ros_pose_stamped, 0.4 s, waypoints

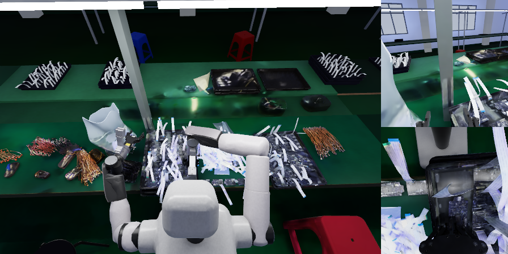R 380 -2 95, -14 3 -99, 9 100 2, 5. L 572 330 200, 94 -24 -24, -26 -97 -3, 70. Camera -99 20 1077, 63 -2 -78, -3 -100 0
right_pose: {position: {x: 0.3801, y: -0.0017, z: 0.0946}, orientation: {x: -0.042, y: -0.997, z: -0.013, w: 0.071}}
right_gripper: {position: 0.0055}
left_pose: {position: {x: 0.5720, y: 0.3304, z: 0.2003}, orientation: {x: 0.781, y: -0.112, z: 0.611, w: 0.067}}
left_gripper: {position: 0.0704}

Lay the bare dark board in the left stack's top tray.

right_pose: {position: {x: 0.3815, y: -0.0010, z: 0.0887}, orientation: {x: -0.043, y: -0.997, z: -0.013, w: 0.069}}
right_gripper: {position: 0.0000}
